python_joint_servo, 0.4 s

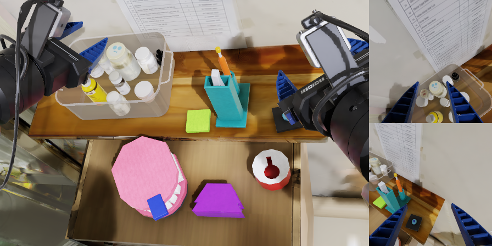R joints -34 -40 -8 -128 130 -84 91, 501 -174 190, 79 40 -47, 51 -85 13, 79. L joints -49 59 -17 -112 -134 -69 -98, 573 193 189, 82 -24 -51, -45 -84 -32, 50. Camera 151 -195 717, 42 31 -85, 14 -95 -28
right.servo_j([-0.598, -0.704, -0.144, -2.240, 2.265, -1.467, 1.595])
right.gripper.move(0.079)
left.servo_j([-0.857, 1.025, -0.299, -1.950, -2.341, -1.206, -1.714])
left.gripper.move(0.050)

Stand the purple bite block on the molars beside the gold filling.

right.servo_j([-0.726, -0.879, -0.029, -2.133, 1.982, -1.492, 1.492])
right.gripper.move(0.078)
left.servo_j([-1.011, 1.105, -0.314, -1.922, -2.177, -1.219, -1.435])
